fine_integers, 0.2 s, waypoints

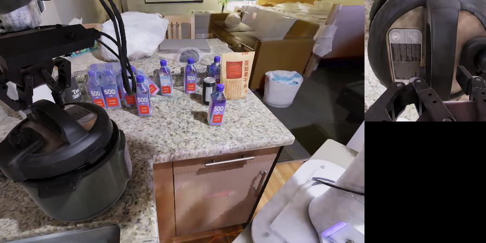R 512 447 286, 10 4 -99, -31 95 0, 47. Camera 68 444 522, 61 -50 -62, -63 -78 0
51220,44725,28558,-4807,29949,277,4739

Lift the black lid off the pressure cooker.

51154,44704,28566,-4812,30003,213,691
